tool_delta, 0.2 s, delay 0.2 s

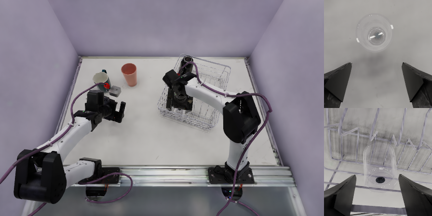R 87 764 417, 5 97 25, 99 -2 -14, 71. L -238 767 404, 21 73 65, 94 3 -34, 87. Camera 855, 0 87 49, 100 0 0

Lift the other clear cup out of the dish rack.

R504501504501499501501 L512499493500505500501
